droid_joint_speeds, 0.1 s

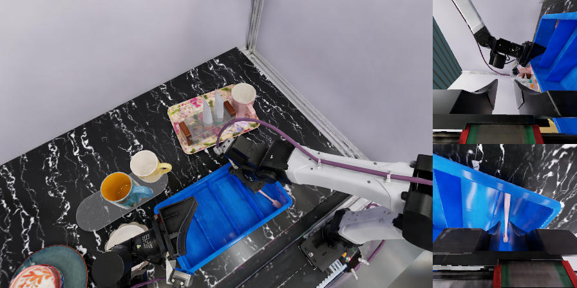R joints 25 88 55 -42 5 7, 255 -197 59, 27 3 -96, 28 -96 5, 20. L joints -29 101 34 79 70 76, 264 -8 211, -17 -98 7, -4 -7 -100, 41. Camera 153 2 757, 35 -24 -91, -56 -83 0

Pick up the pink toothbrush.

[-0.01, 0.05, -0.11, 0.17, 0.00, -0.01, 0.77, 0.00, 0.00, 0.00, 0.00, 0.00, 0.00, 0.53]
